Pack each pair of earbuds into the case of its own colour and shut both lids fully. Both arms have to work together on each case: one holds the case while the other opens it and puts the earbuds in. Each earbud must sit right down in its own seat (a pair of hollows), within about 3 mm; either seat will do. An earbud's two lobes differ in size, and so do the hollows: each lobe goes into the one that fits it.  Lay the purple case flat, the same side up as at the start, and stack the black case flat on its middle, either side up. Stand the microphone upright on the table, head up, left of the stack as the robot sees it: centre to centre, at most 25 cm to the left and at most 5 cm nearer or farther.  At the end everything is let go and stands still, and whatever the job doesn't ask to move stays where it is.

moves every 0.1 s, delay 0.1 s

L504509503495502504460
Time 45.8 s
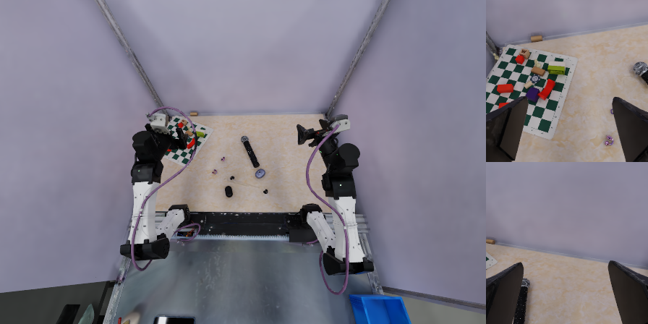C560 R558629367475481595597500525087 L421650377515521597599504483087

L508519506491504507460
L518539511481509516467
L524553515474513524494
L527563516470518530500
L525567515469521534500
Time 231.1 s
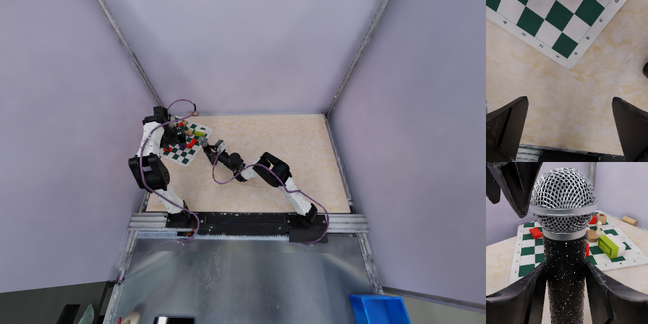C560 R441703390422477557559501581039 L401701393495595532599500517087

R495469492508498509490
R497471494507499508490
R501477498506500507490
R503485501504501505490
R503492501502501503490
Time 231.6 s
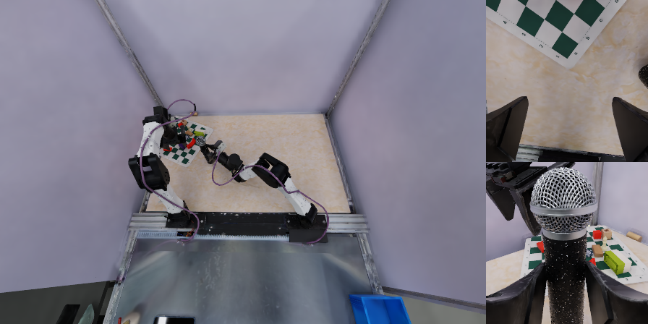C560 R439697388422468554557500582039 L401701393495595532599500517087

R502497502
R501502502
R501503502
R501503502
R501503502
R500503502
R500503502
R500503501
R500503501
R500503500
R500503500
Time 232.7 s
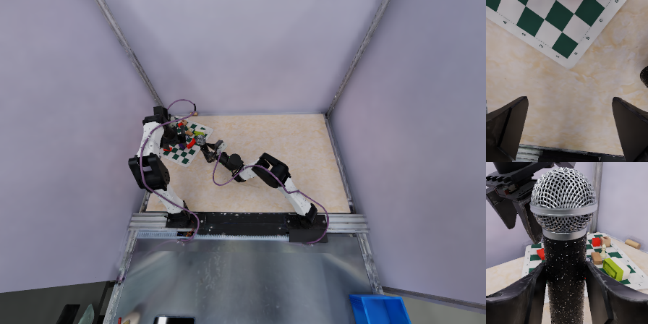C560 R439694388423465553557500582039 L401701393495595532599500517087

R500502500
hold
hold
hold
hold
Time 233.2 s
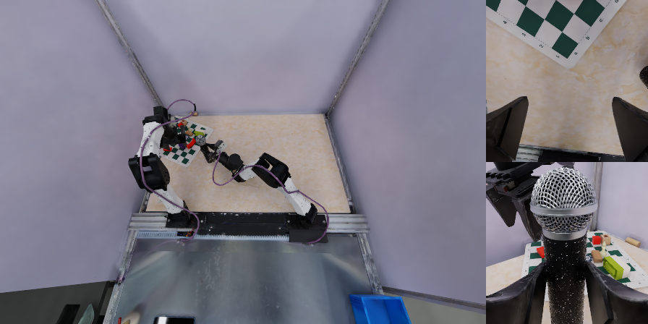C560 R439695388423466554557500582039 L401701393495595532599500517087

hold
R493501498500504500490
R486502495501508501490
R479505493502513502490
R474510489502515502490
R476514488501515501490
R487511494501513501490
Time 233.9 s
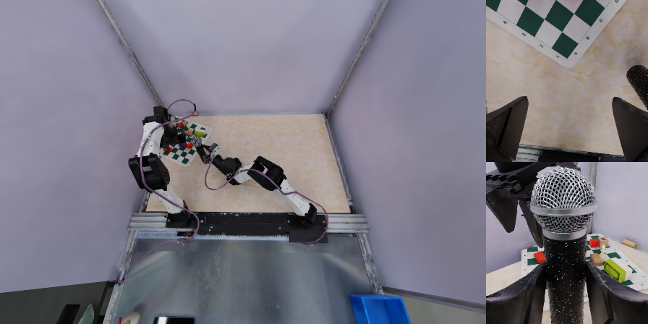C560 R432696385428464560564499577039 L401701393495595532599500517087

R497508501501511501490
R502505505501508502490
R502505505502506502490
R501506503502505503490
R501506502502503502490
